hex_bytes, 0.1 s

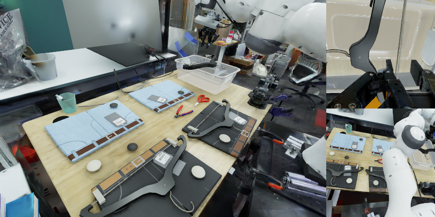R 286 214 1067, 1 97 22, -75 -14 64, 33. Camera 481, 4 56 83, 100 -7 0

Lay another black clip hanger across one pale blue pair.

7D281C7FB800800800A17
